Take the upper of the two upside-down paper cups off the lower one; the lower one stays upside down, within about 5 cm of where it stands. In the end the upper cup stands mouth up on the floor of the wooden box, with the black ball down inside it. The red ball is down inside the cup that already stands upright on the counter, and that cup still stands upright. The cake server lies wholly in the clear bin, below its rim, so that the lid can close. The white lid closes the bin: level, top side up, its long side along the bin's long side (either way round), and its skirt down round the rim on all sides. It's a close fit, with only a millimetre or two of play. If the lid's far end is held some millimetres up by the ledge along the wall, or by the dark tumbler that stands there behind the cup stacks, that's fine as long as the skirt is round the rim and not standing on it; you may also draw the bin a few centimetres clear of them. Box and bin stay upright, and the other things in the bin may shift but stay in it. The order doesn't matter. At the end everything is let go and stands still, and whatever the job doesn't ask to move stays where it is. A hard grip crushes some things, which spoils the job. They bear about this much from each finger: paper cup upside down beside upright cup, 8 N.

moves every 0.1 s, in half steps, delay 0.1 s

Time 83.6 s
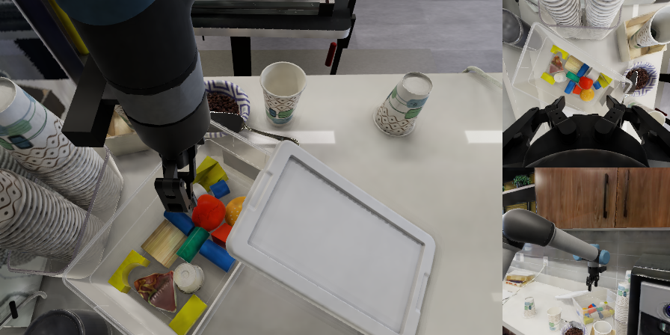C564 R479602292500600499506501600085

R501506498
R500504497
hold
hold
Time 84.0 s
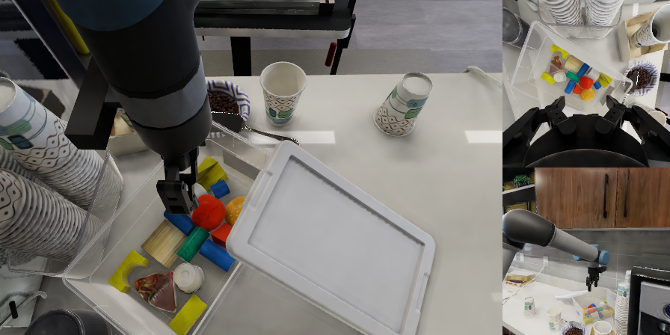C564 R479603292500600500506500600085

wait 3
R498522499
R498578493
R497650492
R498712496
R500738506
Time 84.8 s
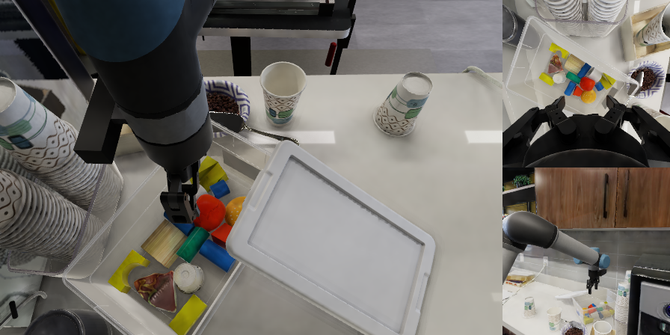C564 R479610290500600499506501600085

R504712511
R504652514
R504596514
R504552511
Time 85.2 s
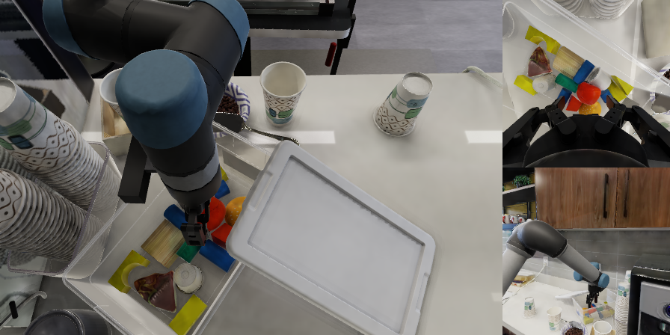C564 R479635290500600499506501600085

R503528508
R502514507
R500508506
R502506504
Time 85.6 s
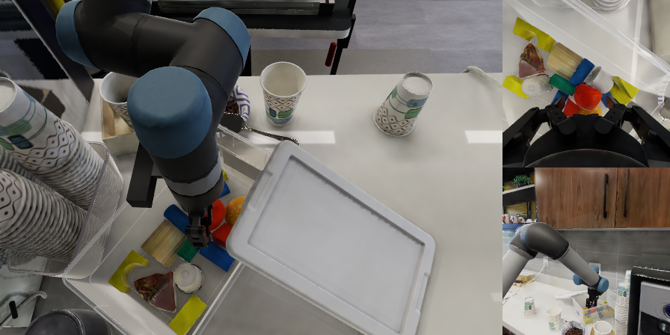C564 R479639291500600499506501600085

R500502503
hold
hold
hold
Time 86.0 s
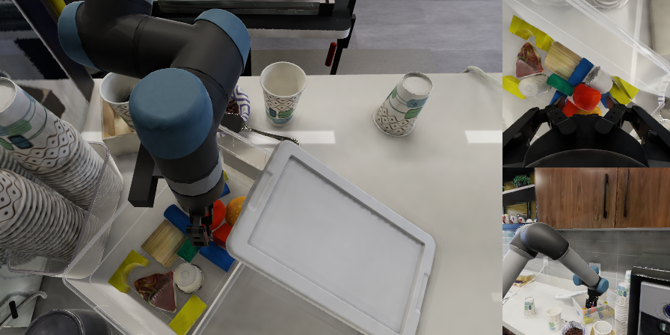C564 R479640292500600500506500600085

hold
R500500500500500500460
R500502500500500500460
R500500500500500500460
hold
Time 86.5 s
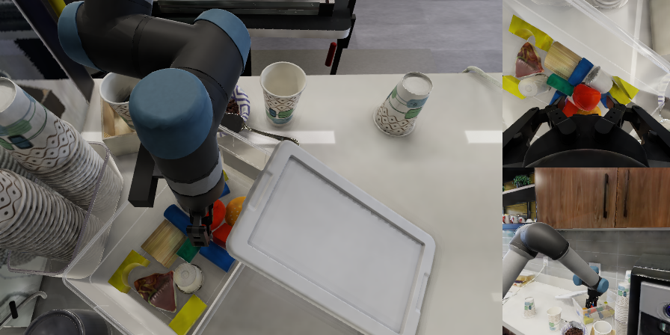C564 R479640292500600500506500600079

R500500500500500500460
R500500500500500500460
R500500500500500500460
R500502500500500500460
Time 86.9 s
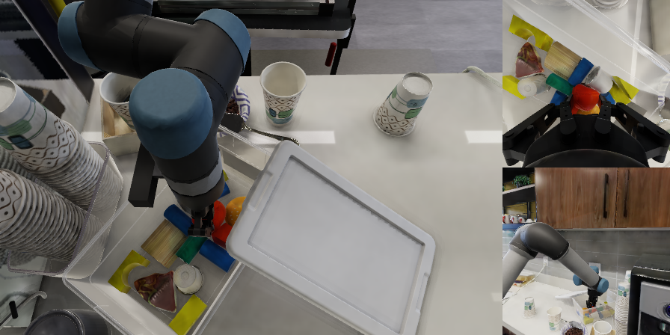C564 R479640292500600500506500600048

R500456500500500500460
R500410500
R498380499
R500360497
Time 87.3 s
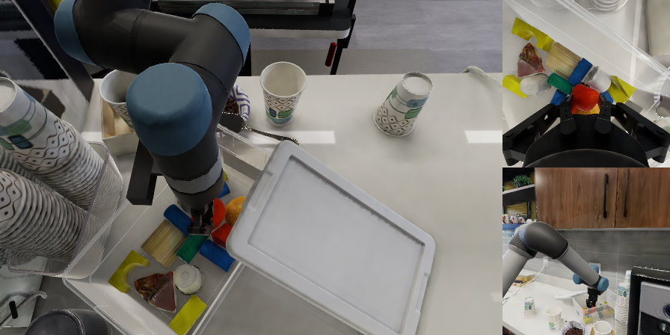C564 R479637292500600500506500600048

R498386496
R498418496
R498450496
R500470497
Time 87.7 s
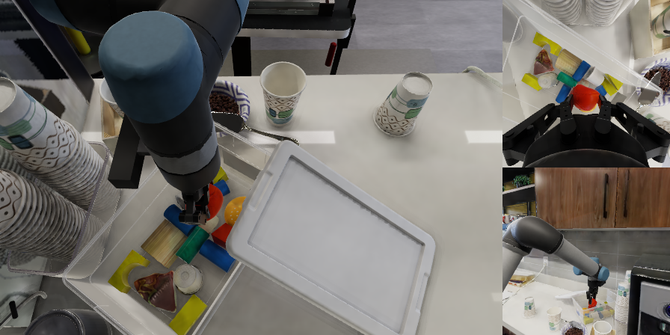C564 R479624292500600501506499600048

R500480497
R500488497
R500492497
hold
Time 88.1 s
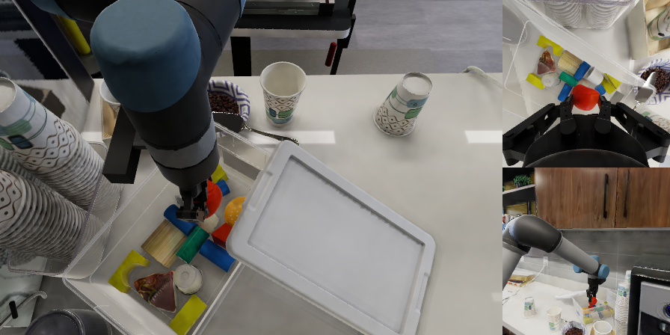C564 R479621292500600500506500600048

hold
hold
R500504500
R500504500
R500504500
R500504500
R500504500
R500504500
R502504501
R502504501
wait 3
R506494508501496498490
R524474531501484498490
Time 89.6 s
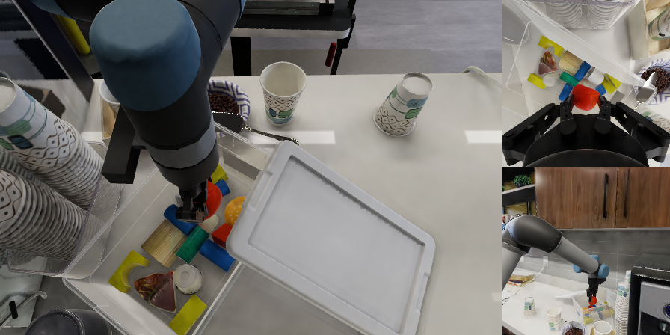C564 R479621292500600500506500600047

R552446563500468500490
R580416603500448500490
R606394643500430500490
R626382682500414500490
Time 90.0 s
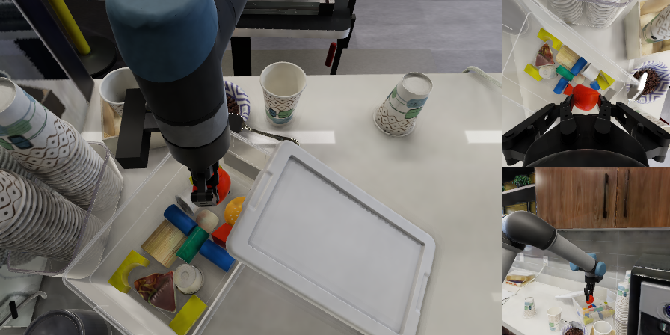C564 R484616298500600500494500600047

R601408649500430500490
R606412669500424500490
R607422683500420500490
R608430700500416500490
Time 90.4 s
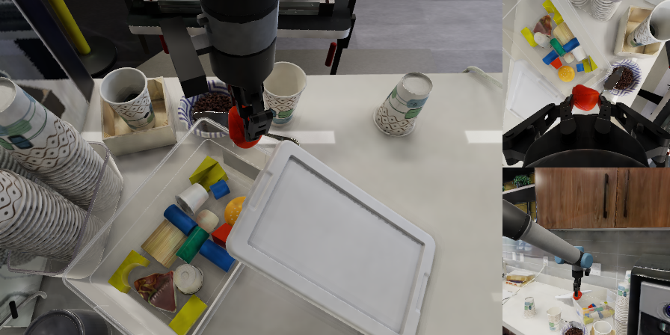C564 R498604317500600500463500593047

R603444703500416500490
R587458685500426500490
R564474644500442500490
R542484596500462500490
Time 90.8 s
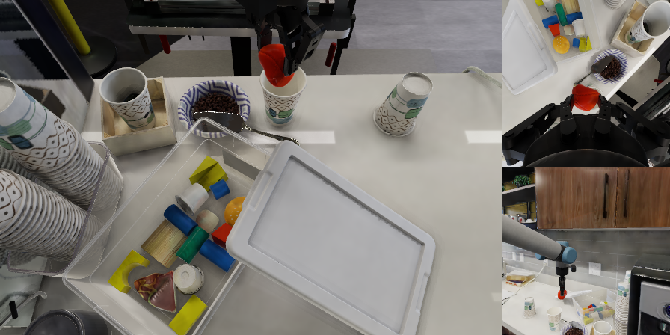C564 R510597340500600500434500575047

R524492558500478500490
R511494530500488500490
R505496515500494500490
R503496508
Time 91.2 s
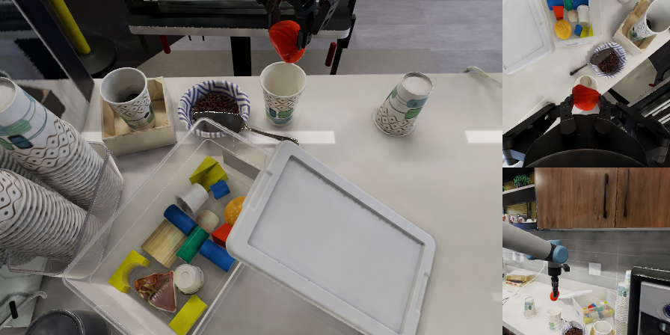C564 R514595349500600501426500567047

R502498504
R500498503
hold
hold
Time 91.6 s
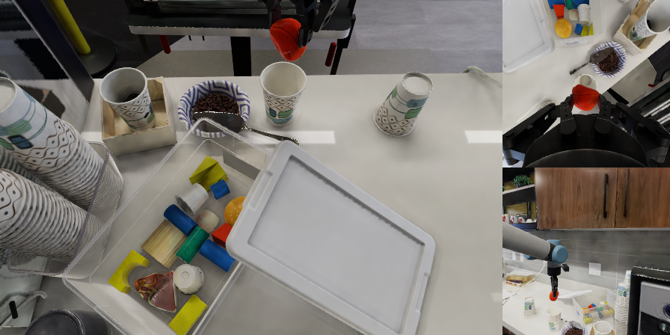C564 R514595350500600501425500566047

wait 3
R498530496
R499596492
R501660496
R502674501
R502640504
R502592507
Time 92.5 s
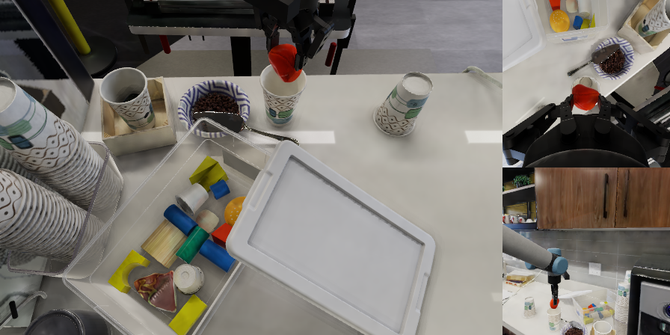C564 R514610349500600501425500566047

R502552504
R502526501
R502514501
R500506500
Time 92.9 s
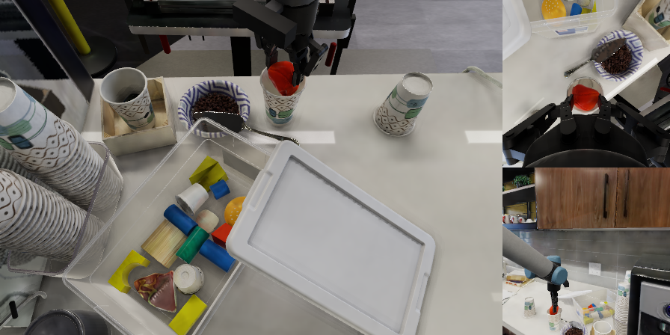C564 R514618350500600500425500566047

hold
hold
R500498500500500500538
R500498500500500500538
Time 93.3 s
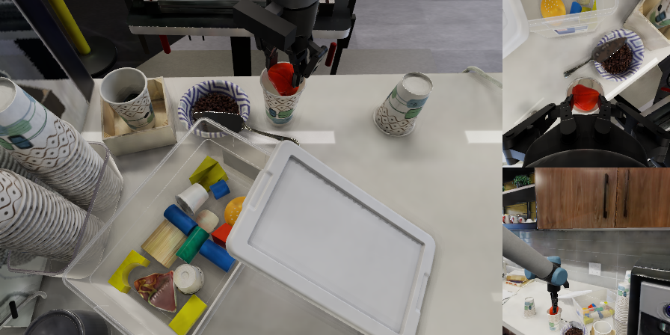C564 R514619350500600501425500566047

R500498500500500500538
R500498500500500500538
R500486500500500500535
R500474500500500500520
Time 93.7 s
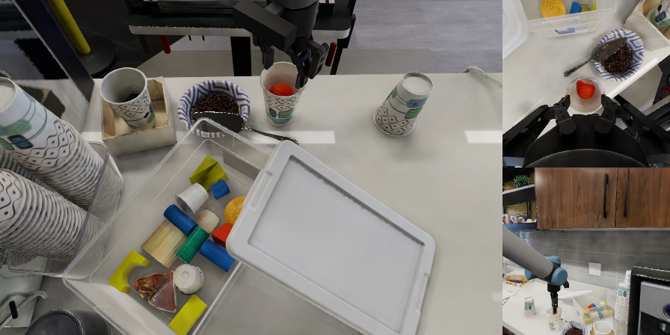C564 R514619350500600501425500566072

R501466498499500502460
R501460498499500502460
R500446497497500500460
R500436497498500499460
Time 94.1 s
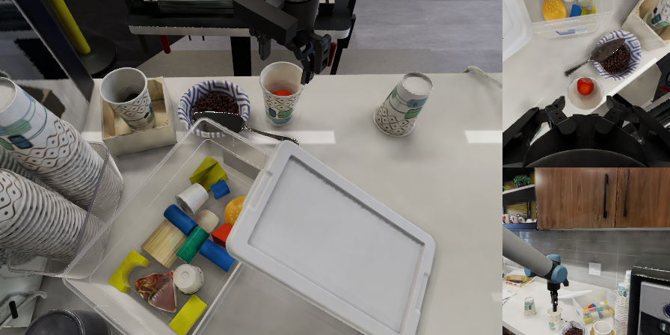C564 R514616350500600501425499566079

R500444497498500499460
R500458497500500500467
R500474497500500500481
R500484497500500500481
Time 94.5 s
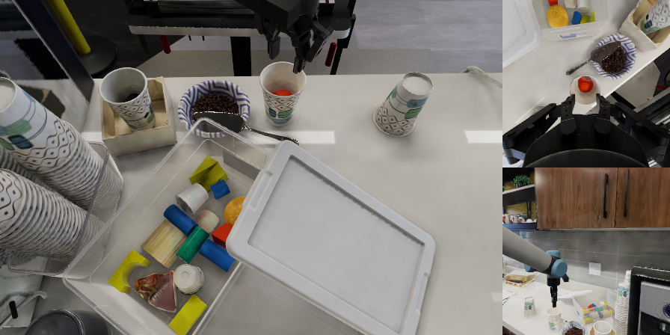C564 R515610350500600501425500566041

R500490497499500502489
R500494497
R500496497
hold
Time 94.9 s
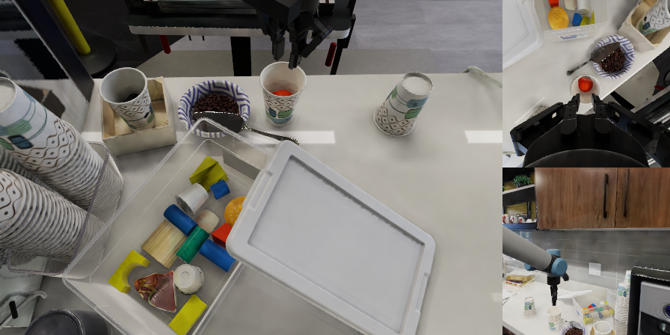C564 R515608350500600501425499566026

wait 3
R494504498498508496500
R480510496498526487500
R460518492498554475500
R437526488496586462500
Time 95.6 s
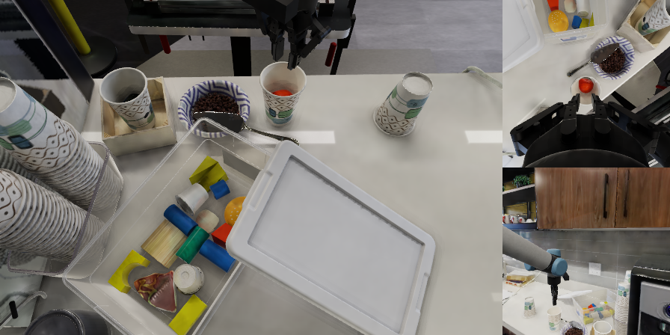C564 R514608349501600499427501569026

R416530484496614449500
R399530480495634441500
R390524477496642436500
R388516478496638436500
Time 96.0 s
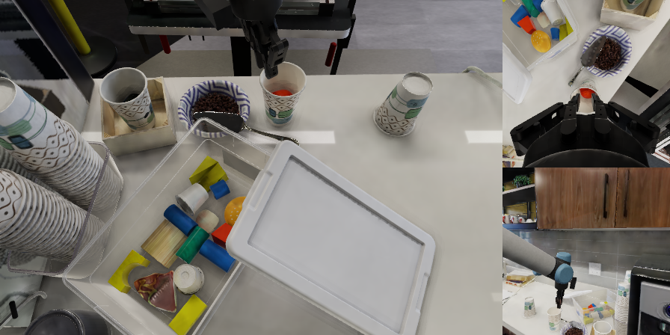C564 R505611347518598493464513592026

R396508483497620442500
R418504488498594453500
R446502493499562467500
R469502497498536480500
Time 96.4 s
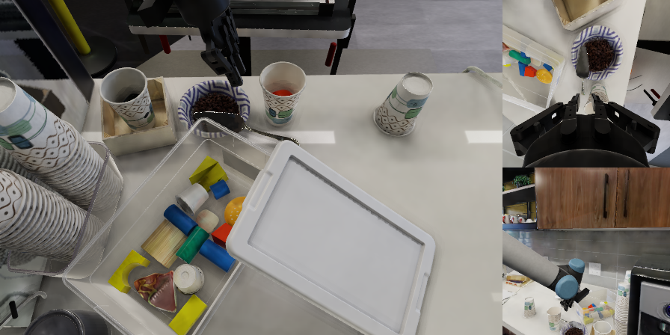C564 R492612344534592478518517597026

R484502500499518489500
R493502502500508494500
R497502503
R500504503
